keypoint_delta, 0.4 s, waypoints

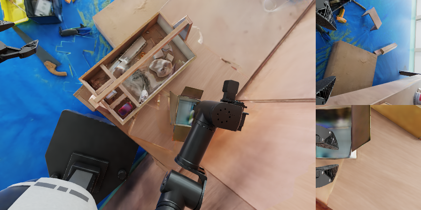R 348 775 -22, -7 99 9, 97 8 -21, 32. L -351 724 268, 47 59 66, 81 0 -58, 92. Camera 859, 19 98 -1, 98 -19 0

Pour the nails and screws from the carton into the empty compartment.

R509462505504498520514496519
